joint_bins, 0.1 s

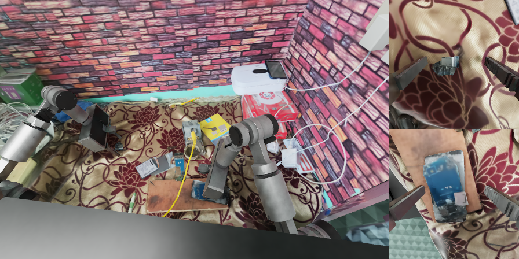R joints 130 -115 -110 -76 2 116 -49, 400 -11 63, 3 15 -99, 99 -16 1, 86. L joints -111 -67 109 -98 -43 99 48, 534 378 34, 9 -29 -95, -96 -29 0, 84. Torso joints 488. Base. Head 7 52. Camera 145 7 687, 61 8 -79, 12 -99 0

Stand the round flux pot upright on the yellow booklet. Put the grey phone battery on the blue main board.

117 134 139 114 139 113 130 239 129 119 139 112 142 142 98 234 128 128 128 128 128 128
